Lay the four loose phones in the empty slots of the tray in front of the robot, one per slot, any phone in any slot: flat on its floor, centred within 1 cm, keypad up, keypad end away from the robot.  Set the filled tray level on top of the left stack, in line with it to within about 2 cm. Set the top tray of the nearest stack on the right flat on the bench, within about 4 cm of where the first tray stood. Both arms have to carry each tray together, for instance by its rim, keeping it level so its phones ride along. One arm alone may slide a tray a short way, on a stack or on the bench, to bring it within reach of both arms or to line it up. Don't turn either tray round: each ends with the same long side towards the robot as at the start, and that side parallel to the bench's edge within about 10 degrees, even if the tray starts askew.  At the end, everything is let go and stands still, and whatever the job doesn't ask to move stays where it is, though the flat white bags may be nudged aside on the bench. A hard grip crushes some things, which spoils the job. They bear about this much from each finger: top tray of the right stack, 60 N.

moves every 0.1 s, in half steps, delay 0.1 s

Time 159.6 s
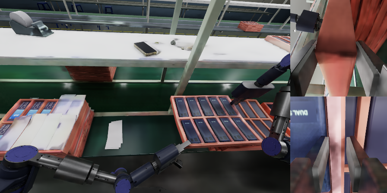C548 R643626353501599511600499506018e633605281 L555628292587503549502599490034e402605268

R472500496500500500490 L472498500500502500490
R472498496 L472498500
R474498496 L472498500
R484500497 L482498499
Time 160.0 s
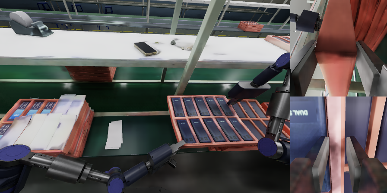C548 R638626353501599512600499505018e630605280 L549627292588503548502599490034e396604268

R482500499500500498490 L482498499
R476498497 L474498498
R472498496 L472498498
R472498496 L472500500
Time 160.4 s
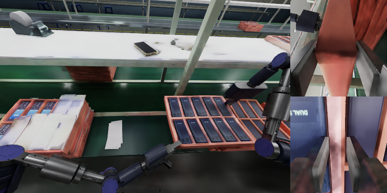C548 R633626352501599512600498505018e627606280 L544627291588503548503599489034e392604268

R472498496 L472500500
R472500496 L472500498
R472500496 L472500498
R484498499 L482498501500500498490
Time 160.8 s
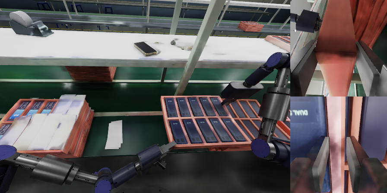C548 R627626351502599512600498505018e623607280 L538627291588503548503599489034e386603267

R484498499 L482498501
R476500497 L476498499
R472500496 L472498498
R474498496 L472498498
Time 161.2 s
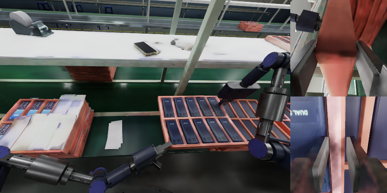C548 R623626351501599512600498505018e620607280 L534627290588502548503599490034e381603266

R474498496 L472498500
R472498496 L472498500
R472500496500500498490 L470498498
R482500499 L480498501
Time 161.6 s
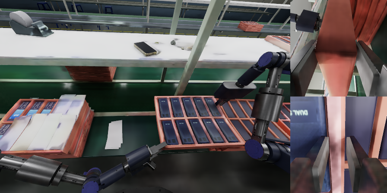C548 R617625350502599512600498505018e617607280 L528627290588502548503599490034e376602265

R482498499 L482500501
R476498497 L476498499
R474500496 L472498498
R474500496 L472498500
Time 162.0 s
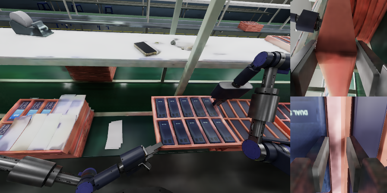C548 R612625350502599512600497505018e613607280 L523627289588502548503599489034e371601264

R472498496 L472498500502502498490
R472498496 L472498498
R472498496 L472498498e469500482
R482498499 L482498499e479504485
